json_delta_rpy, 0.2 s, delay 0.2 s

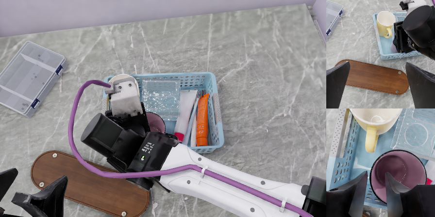R 357 57 105, 73 6 -68, 12 -99 4, 28. L 230 203 297, 90 -32 -31, -28 -95 16, 88. Camera 134 15 743, 38 -6 -92, -14 -99 0

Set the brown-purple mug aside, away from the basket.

{"right": {"position": {"x": 0.1, "y": 0.0, "z": -6.5}, "rotation": {"roll": 0.0, "pitch": 0.1, "yaw": 0.0}}}
